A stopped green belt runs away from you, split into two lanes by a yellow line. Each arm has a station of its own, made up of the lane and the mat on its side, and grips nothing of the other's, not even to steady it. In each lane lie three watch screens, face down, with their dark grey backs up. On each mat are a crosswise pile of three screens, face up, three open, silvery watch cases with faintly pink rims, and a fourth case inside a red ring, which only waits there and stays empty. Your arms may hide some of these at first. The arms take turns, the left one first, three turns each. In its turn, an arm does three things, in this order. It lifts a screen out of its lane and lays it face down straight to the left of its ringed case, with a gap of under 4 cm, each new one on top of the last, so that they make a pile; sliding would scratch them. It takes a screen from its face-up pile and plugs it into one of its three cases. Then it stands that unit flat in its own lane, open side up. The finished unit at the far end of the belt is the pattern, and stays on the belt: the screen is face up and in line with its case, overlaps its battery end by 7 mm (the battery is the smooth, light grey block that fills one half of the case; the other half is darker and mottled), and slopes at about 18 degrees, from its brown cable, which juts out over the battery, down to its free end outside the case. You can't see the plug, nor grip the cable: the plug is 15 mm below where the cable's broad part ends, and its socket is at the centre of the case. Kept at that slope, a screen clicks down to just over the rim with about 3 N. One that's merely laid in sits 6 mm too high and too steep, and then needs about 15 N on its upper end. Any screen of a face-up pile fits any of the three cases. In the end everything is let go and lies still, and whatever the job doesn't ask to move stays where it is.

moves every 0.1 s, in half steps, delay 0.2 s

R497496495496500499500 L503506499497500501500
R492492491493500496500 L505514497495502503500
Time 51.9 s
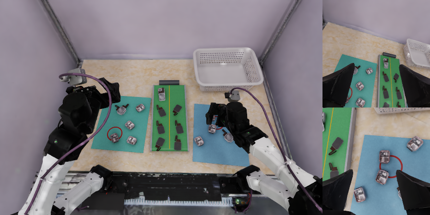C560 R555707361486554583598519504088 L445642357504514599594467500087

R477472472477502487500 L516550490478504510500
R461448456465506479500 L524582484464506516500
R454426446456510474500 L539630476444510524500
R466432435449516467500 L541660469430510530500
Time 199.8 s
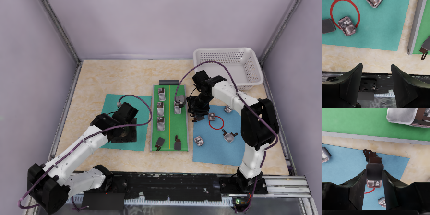C560 R538727370467594498488497599033 L454712334501593537600499499055

R503526490498474508490
R505524489496486507490
R505522491496494505490
R504512495496496505490
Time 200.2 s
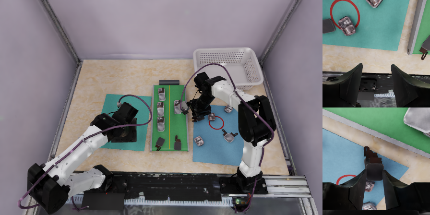C560 R539732370467594491465496594033 L454712334501593537600499499055

R503506497498498506490
R504502495496500505490
R504500493496500505490
R504498493496500505490
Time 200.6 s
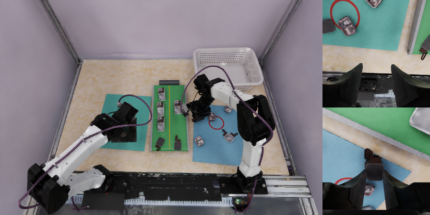C560 R539734370467594491463496593033 L454712334501593537600499499055

R504498493494500505490
R505496491494500505490
R504496493494500505490
R505496491
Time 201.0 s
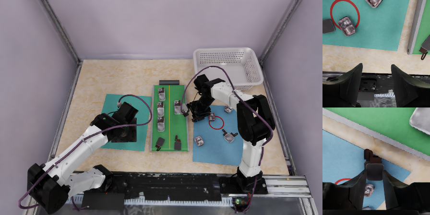C560 R539734371466594491463495593033 L454712334501593537600499499055

R503498490
R500498492
R499498496
hold
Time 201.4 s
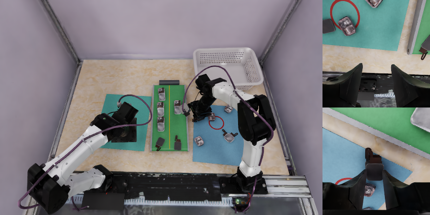C560 R540734370465593489463497593033 L454712334501593537600499499055

hold
hold
hold
hold
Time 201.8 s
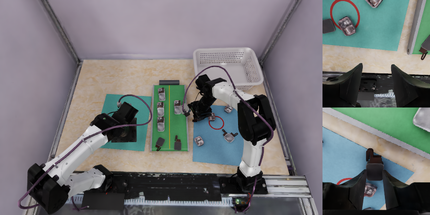C560 R540734369465593488463498593033 L454712334501593537600499499055

R499504502
R501510503
R501516503499500497490
R501516503
R501516503
R501510504
R500506506
R500506506
R500506506
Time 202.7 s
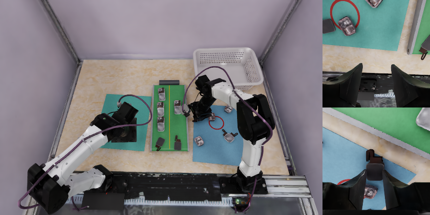C560 R540735369466593487463499593033 L454712334501593537600499499055

R500506506
R500504506
R500502506
R501500504
hold
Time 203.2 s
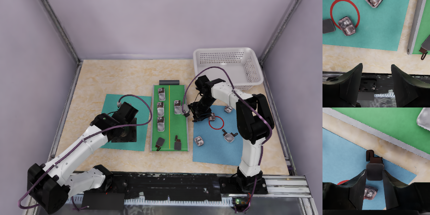C560 R540736369466593487463499593033 L454712334501593537600499499055

hold
hold
hold
R502500501500500500514
R502500501500500500514
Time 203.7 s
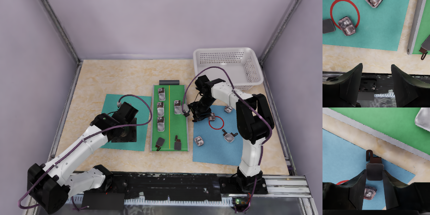C560 R540736370465593488463498593033 L454712334501593537600499499055

R502500501500500500512
hold
R502492501
R502482501
